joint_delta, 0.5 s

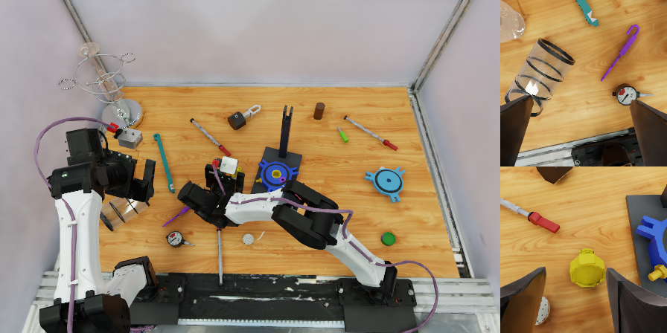R joints 67 135 90 -3 76 50, 339 95 54, 95 -23 -21, -25 -97 -5, 60. L joints 14 57 62 -63 16 25, 218 325 205, 55 -15 -82, -26 -97 1, 93. Camera -163 7 962, 50 3 -86, 2 -100 -2

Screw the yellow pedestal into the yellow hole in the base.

R480505456578466440501
